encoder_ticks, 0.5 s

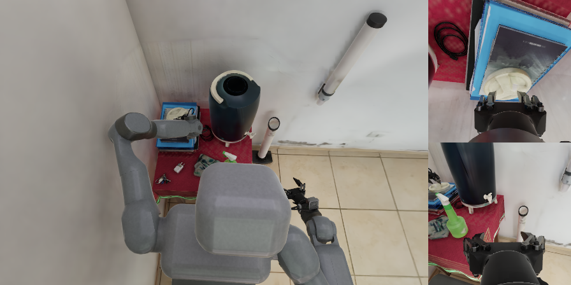R joints 44 -61 -107 138 42 -20 -17, 300 -325 213, 78 24 -58, 27 -96 -3, 89. L joints -38 -70 112 -81 29 12 51, 664 243 152, 58 34 -74, -36 92 14, 54. Camera -43 2 1305, 44 3 -90, 5 -100 0
2554,1358,826,3614,2525,1823,1856,89,1612,1253,3321,1129,2373,2188,2628,54

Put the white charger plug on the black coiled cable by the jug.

2554,1358,826,3614,2525,1823,1856,89,1543,1255,3420,1005,2501,2104,2585,54
